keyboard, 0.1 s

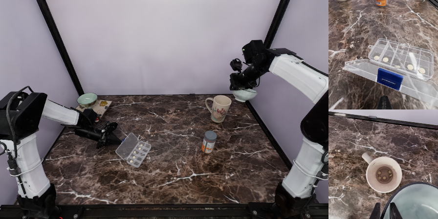R 321 407 631, -11 83 55, 99 2 16, 13. L -220 608 473, 89 46 -4, -3 -2 -100, 0. Camera 655, -1 65 76, 100 1 0

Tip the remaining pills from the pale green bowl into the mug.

R> f1 x13
